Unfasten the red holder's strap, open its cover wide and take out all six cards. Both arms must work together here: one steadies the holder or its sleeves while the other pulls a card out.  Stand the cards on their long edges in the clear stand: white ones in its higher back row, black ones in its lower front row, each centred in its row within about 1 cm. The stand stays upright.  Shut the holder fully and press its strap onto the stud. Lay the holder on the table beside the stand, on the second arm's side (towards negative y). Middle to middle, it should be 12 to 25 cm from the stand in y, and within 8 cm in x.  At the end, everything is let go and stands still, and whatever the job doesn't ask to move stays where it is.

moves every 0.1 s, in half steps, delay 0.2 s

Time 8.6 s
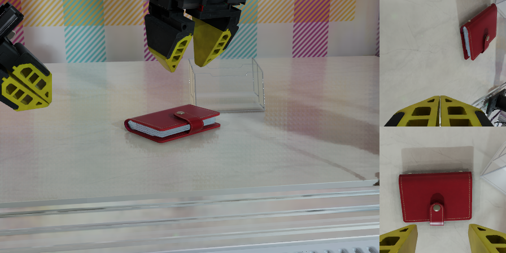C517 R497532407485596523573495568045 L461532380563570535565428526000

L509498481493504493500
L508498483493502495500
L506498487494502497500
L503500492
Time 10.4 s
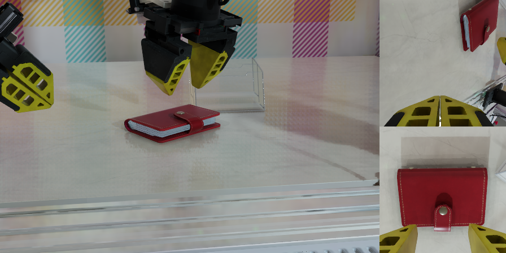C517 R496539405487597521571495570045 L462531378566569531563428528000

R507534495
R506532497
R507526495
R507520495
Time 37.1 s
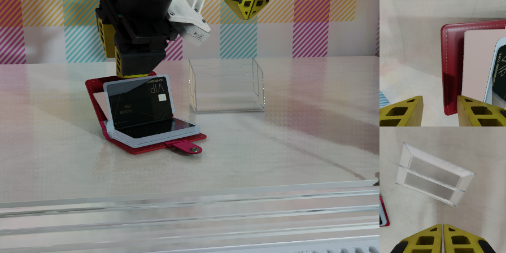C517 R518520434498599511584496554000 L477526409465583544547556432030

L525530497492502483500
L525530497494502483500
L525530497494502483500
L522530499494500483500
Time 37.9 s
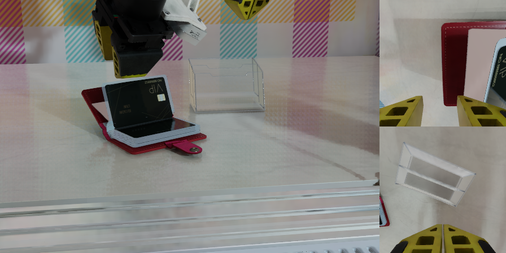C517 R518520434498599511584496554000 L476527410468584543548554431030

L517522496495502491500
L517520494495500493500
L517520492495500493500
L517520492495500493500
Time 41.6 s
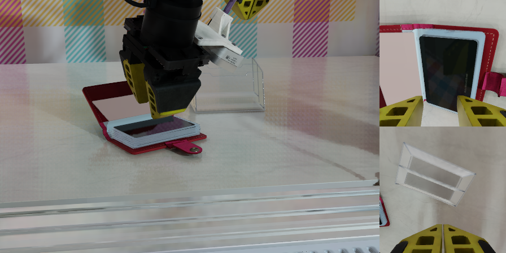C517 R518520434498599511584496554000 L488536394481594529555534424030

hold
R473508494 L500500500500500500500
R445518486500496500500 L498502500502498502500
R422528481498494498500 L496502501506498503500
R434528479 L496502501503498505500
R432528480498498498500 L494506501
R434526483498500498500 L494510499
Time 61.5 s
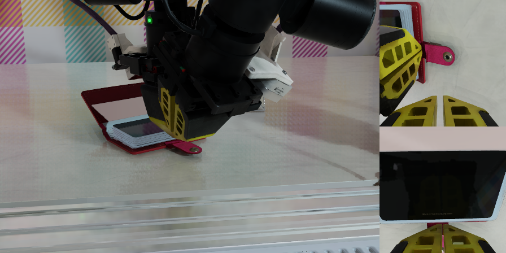C517 R496549390507600501578494562000 L497537374469585543551553432004

R494486497
R494486497
R494486497
R496486497
R496486499
R496486499
R496486499
R496486499
R498488500
R498492500
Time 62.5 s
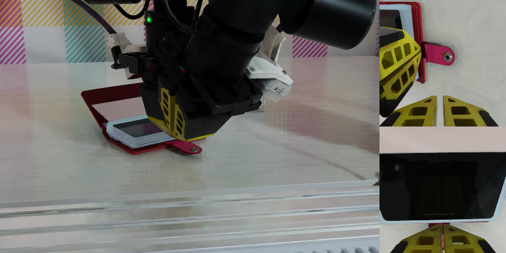C517 R495549389506600501578495562000 L497537374469585543551553432004

hold
hold
hold
R500502502
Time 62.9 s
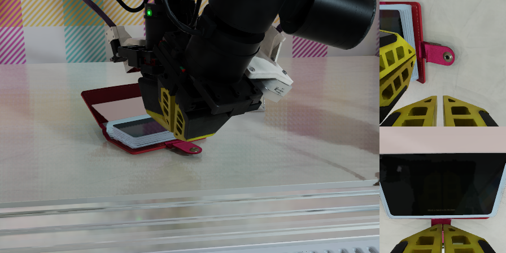C517 R495547390504600501579496562000 L497537374469585543551553432004

R500504502
R499504504
R497504506
R497504506
R497504506
R497504506
R497504506
R497504506
R497504504
R498504502
R502506500
R502508500
R504508499
R504506499
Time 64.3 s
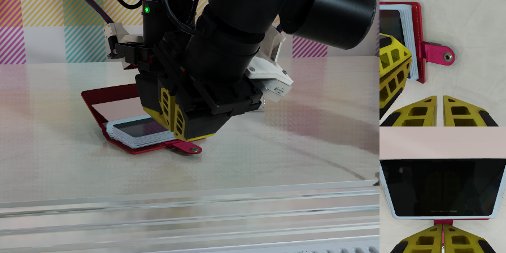C517 R494547390503600502579496562000 L497537374469585543551553432004

R502504498
hold
hold
hold
hold
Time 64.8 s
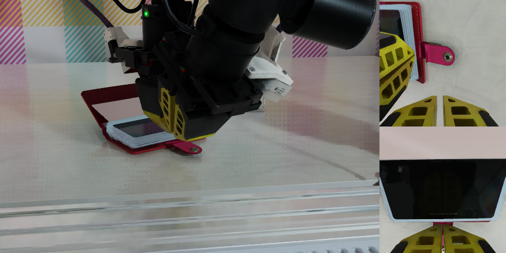C517 R494548390504600501579496562000 L497537374469585543551553432004

hold
R502502500
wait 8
R498502502
R497502506
R493502509
R490502511
R488500514
R486500516
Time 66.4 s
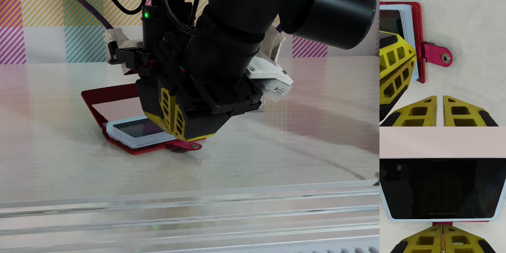C517 R494548390505600501578495562000 L497537374469585543551553432004

R486500516
R488500516
R488500516
R488500516
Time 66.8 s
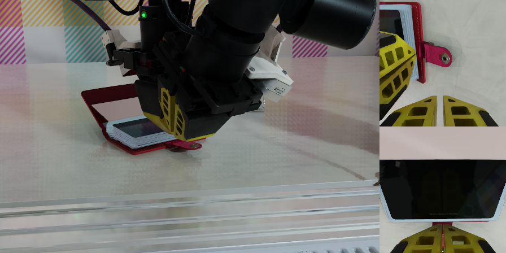C517 R494548390507600500578495563000 L497537374469585543551553432004

R486500514
R488502512
R493502509
R495502505
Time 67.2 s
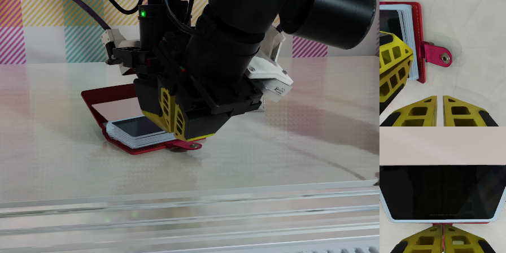C517 R494548391506600499578496562000 L497537374469585543551553432004

R495502505
R495502503
R497502504
R498502502
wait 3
R500494500
R502486500
R502476500
R500464502
R487450518
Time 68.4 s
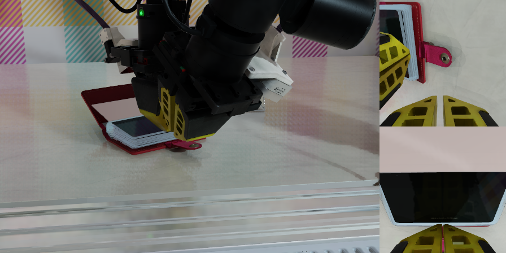C517 R492548392504600500578497562000 L497537374469585543551553432004

R481442534
R479452550497500492500 L490498517
R489468551496498487500 L479496533500502500500
R506484531494496483500 L477496537
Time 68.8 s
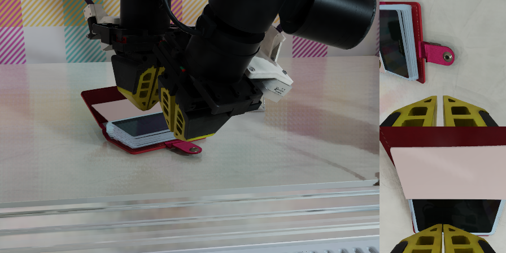C517 R484542398497600504579500561000 L497537374469585543551553432004

R514492516494496483500 L472496543
R518494504494496485500 L476498543502506498500
R514494504496496487500 L476500543504506499500
R518492502495496489500 L481500538504506499500
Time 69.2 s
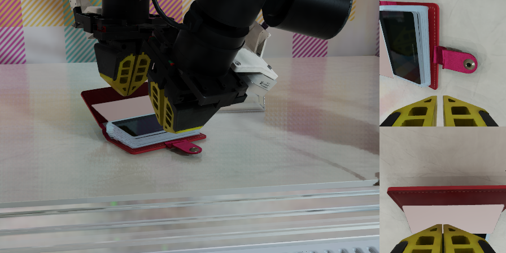C517 R478541407498600505579499561000 L493537380469586541552551432004

R521494497493498489500 L485500532506506501500
R523494493493498489500 L490500529506506501500
R524494489493498489500 L488502527506504501500
R524496487493498489500 L486502524506504501500
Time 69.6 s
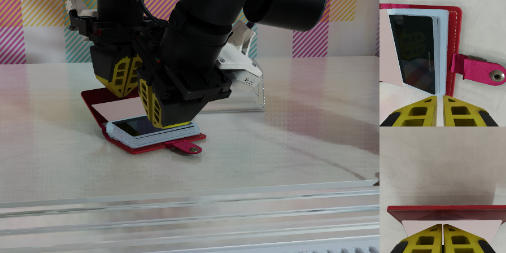C517 R477542410498600506579498561000 L491537385469586540552551431004

R524494487493498489500 L487502522506504501500
R522492487493498489500 L487504518506504501500
R522490487495498489500 L489506519506504499500
R524488487495498491500 L492504515506502499500
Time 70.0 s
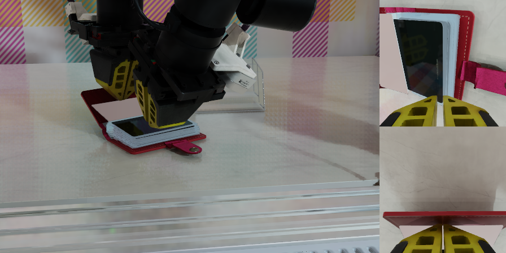C517 R477543410498600506579498561000 L490538387469586540551551431004

R524488485493498489500 L494500511506502499500
R524488485493498491500 L497498510506502499500
R522488485495500491500 L497496508506502499500
R520490489495500493500 L495496507506502501500
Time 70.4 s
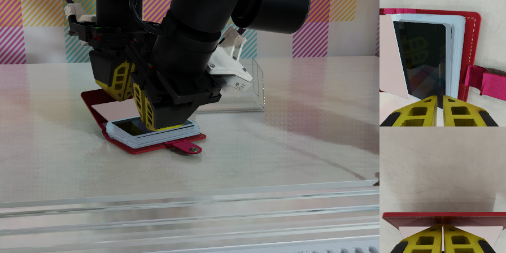C517 R477543410500600505579497562000 L489539388470586540551551431004

R514490490497500495500 L495496507506502501500
R509490495 L495496505
R502490498 L497498504
R498490500
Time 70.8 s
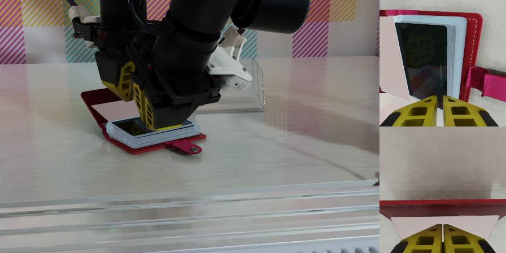C517 R480543408504600503578495562000 L489539389470586542550552431004

R496490499
R496490501
R496490501
R496490501
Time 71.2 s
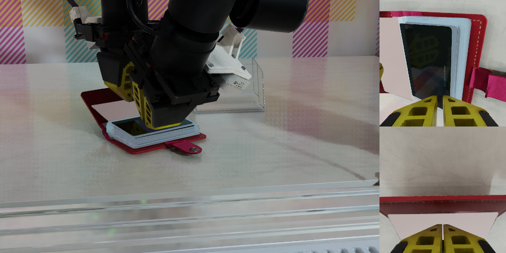C517 R480543408504600503578495562000 L489539389470585543550553431004

R496490501
R496492501
R496492501
R496492499
R496492499
R498496500
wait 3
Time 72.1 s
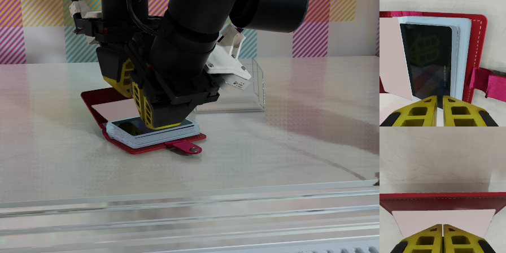C517 R480542408503600503578496562000 L489539389470585543550553431004

R498504500
R498504500
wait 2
R498506500 L498502502
R498510500 L495506503
R498514502 L495510503
R498520502 L499512506
R498522502 L501512504
R499526504 L503512505
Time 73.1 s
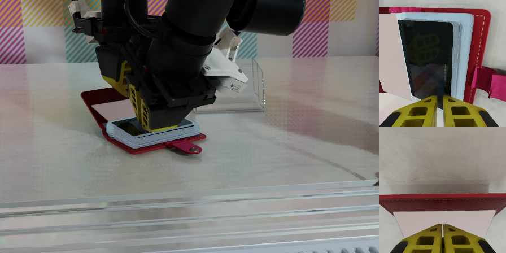C517 R479542409502600504578496562000 L488540389469585543550553431004

R499532506 L502512502
R497536510 L504510503
R494542513 L502510502
R492548515497500494500 L501508504
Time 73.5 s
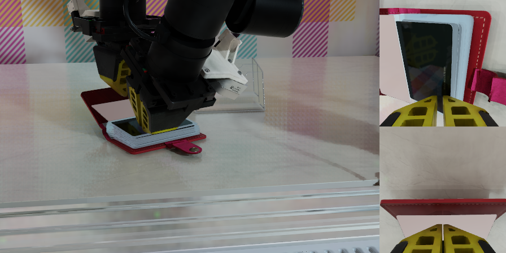C517 R478542410500600505578497562000 L488540389470585543551553432004

R490554517497500494500 L499508504
R492556515497500494500 L499508504
R494552511497498494500 L499508504
R494550511497498494500 L497508504
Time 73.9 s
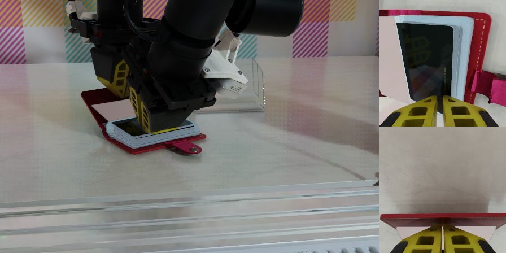C517 R477543412500600505579497562000 L488540390470585543551553432004

R492552513497500494500 L497508504
R494550511497500494500 L497508504
R494552511497500494500 L497510504
R494554513497500495500 L498508502
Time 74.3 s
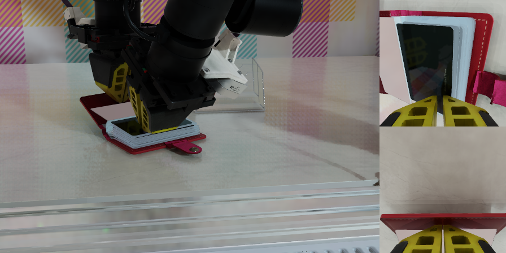C517 R476545412501600505578497562000 L488540390470585544550553431004

R494552513497500495500 L498508502
R496548512497500495500 L498510500
R497546510 L498510500
R497544510 L498508500
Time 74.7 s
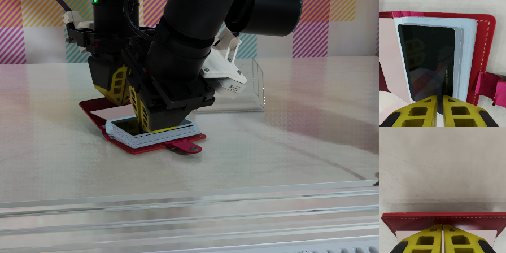C517 R476546413501600504578497562000 L488540391470585544550553432004

R499544508 L498508500
R499546508499500494500 L498508500
R499542508 L498508498
R501536506 L498508498
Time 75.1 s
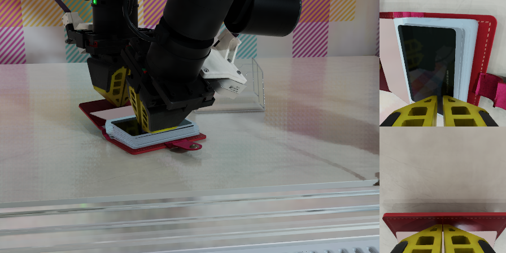C517 R475546413501600504578497562000 L488540391470585544550553432004

R504528503 L501510496
R504522501 L501510494
R504522501 L501510494
R506520501 L501510494
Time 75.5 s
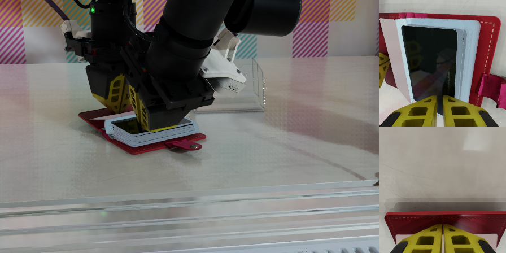C517 R475549414502600503578497562000 L487540391470584545550554432004

R506516499 L501510494
R506514497 L501512494
R508512497 L501512494
R508510497 L501512494
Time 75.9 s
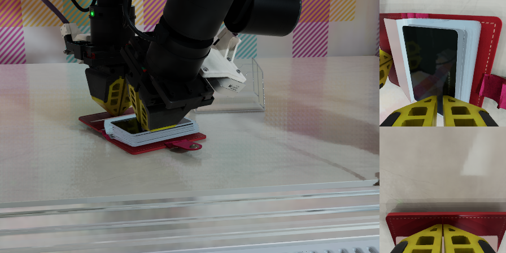C517 R474550414502600503578497562000 L487540391470584546550555432004

R508510497 L501512494
R508510497 L501512494
R508498497 L501512494
R506488499 L501512494
R506476499 L501512494
R504464499 L501512494
R507460495 L501512494
R512454490 L501512492
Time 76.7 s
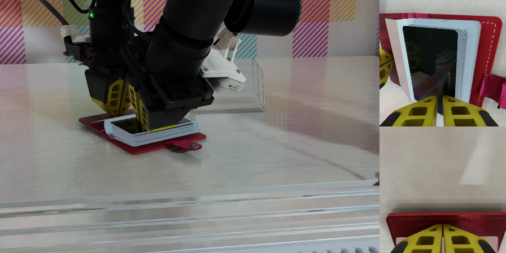C517 R474550414502600503578496562000 L487540391470584546550555432004

R518458484 L501512492
R521460479 L501510492
R526462475 L501510492
R526462475 L501510492
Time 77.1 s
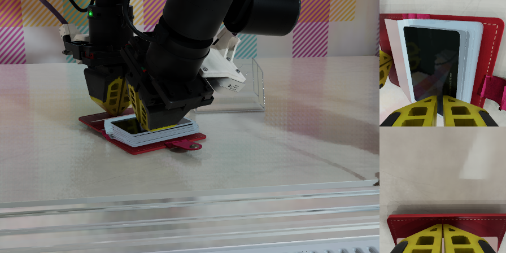C517 R474550415502600503578497562000 L487540392470584546550555433004

R528466474 L501510492
R530472472497502494500 L501510490
R530474472497502494500 L501510492
R530474472497502492500 L501510492
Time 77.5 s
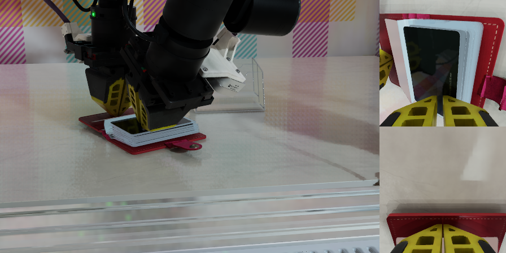C517 R474550415499600505578498562000 L487540392470584546550555433004

R530474472495502491500 L501510492
R532474474495502491500 L501510490
R532472474495502491500 L501510490
R530472472495502489500 L501510490
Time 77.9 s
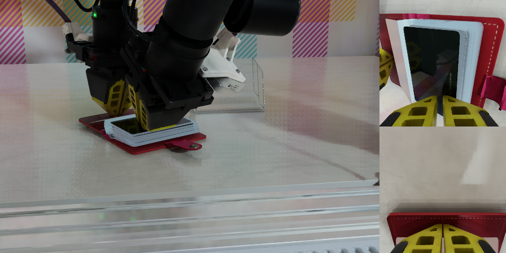C517 R474550415498600505578498562000 L487540392470584546550555433004

R530472472495502489500 L501510490
R530472472495502489500 L501510490
R530472474495502489500 L501510490
R528474476495500491500 L501510490
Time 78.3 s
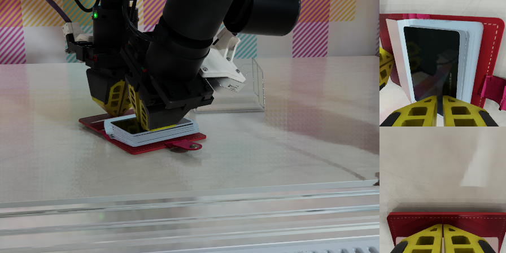C517 R475550415498600506578498562000 L487540392470584546550555433004

R519480480495500493500 L501510490
R508484487 L501510492
R499490494 L501510492
R494492499 L501508492
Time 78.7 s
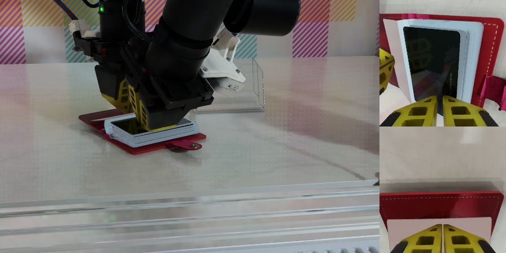C517 R479548411504600503579495562000 L487540392470584546550554433004

R492494503 L501508494
R492494503 L501508494
R492494503 L501508494
R492496503 L501506494
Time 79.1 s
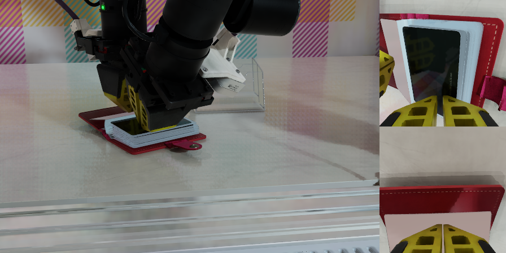C517 R480547411505600503579495562000 L487540392470584545550554433004

R490496503 L501506494
R489496505 L499506494
R491498505 L499506494
R489498505 L499506494
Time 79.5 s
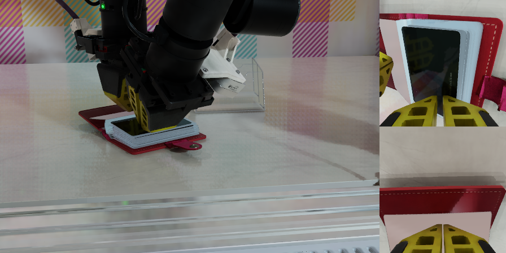C517 R480547411505600503579495562000 L487540391470584545550554432004

R491500505 L499506494
R491500505 L499506494
R491500505 L499506496
R491500505 L499506496
R491506505 L499506494
R491512505 L499504496
R493516505 L499506496
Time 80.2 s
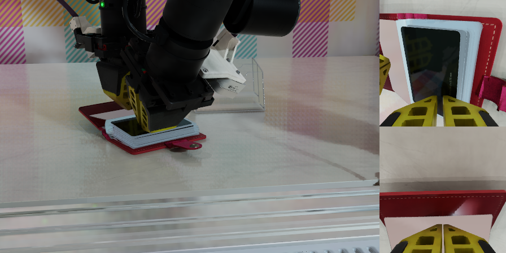C517 R479547411504600503579495562000 L487540391470584545550554432004

R495520503 L499506496
R497522504 L499504496
R500524502 L499504496
R499526504 L499506494
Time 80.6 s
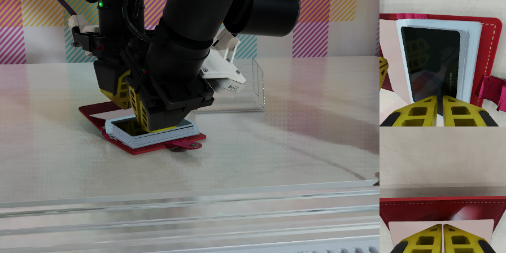C517 R478547412502600504579496562000 L487540391470584545550554432004

R499526506 L499506496
R497528508 L499506496
R497530510 L499506494
R498536512 L499504496
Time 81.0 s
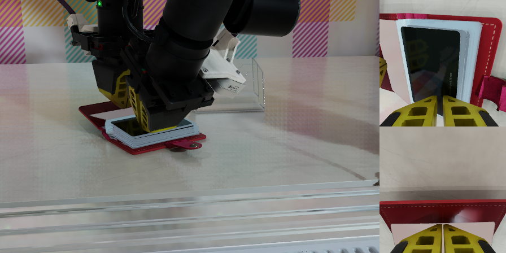C517 R477546412501600505579496562000 L487540391470584545550554432004

R503542510495500493500 L499504496
R503544510495500491500 L499506496
R505542509495500491500 L499506496
R507538505495498491500 L499504496
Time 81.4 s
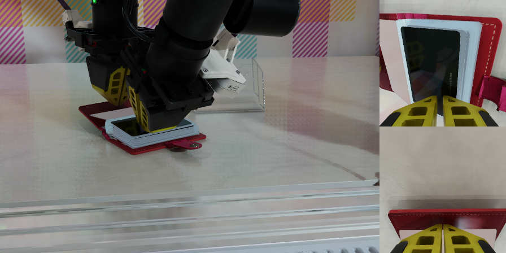C517 R474546414499600506579497562000 L487540391470584545550554432004

R514536502495498489500 L499506496
R516536500493498489500 L499504496
R516538500493498489500 L499506496
R518538499493498489500 L499504496
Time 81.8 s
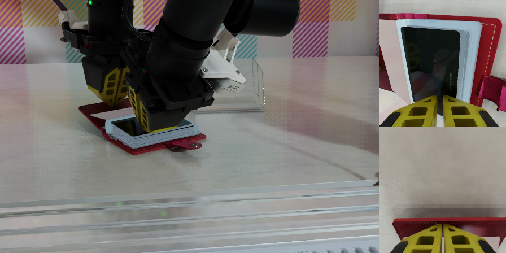C517 R473546415498600506579498562000 L487540391470584545550554432004

R521538497493498489500 L499504496
R521536497493500489500 L499504496
R521534497493500489500 L499506496
R519530497495500489500 L499506496
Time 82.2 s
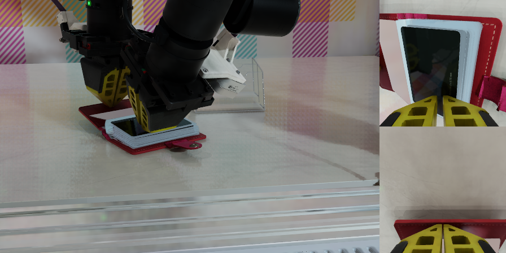C517 R473547415498600506578497562000 L487540391470584545550554432004

R519526495495500491500 L499506494
R519522495495502491500 L499506494
R519520495495502491500 L499506494
R519518495495502491500 L499506494
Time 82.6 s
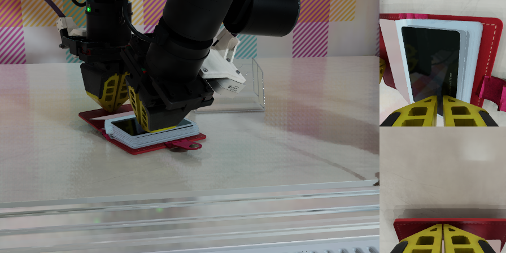C517 R472549415499600506578497562000 L487540391470584545550554432004

R519516495497502492500 L501506494
R519514495497502492500 L501506494
R519512495497502494500 L501506494
R517512494497500494500 L501506494
